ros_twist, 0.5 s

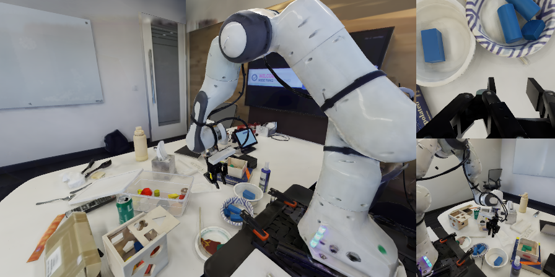R 444 -50 114, -37 -15 -92, 10 97 -20, 42. Camera -20 493 610, 68 -65 -34, -68 -73 3

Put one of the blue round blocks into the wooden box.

twist: {linear: {x: -0.035, y: 0.062, z: -0.005}, angular: {x: -0.05, y: 0.08, z: 0.26}}
gripper: {position: 0.041}
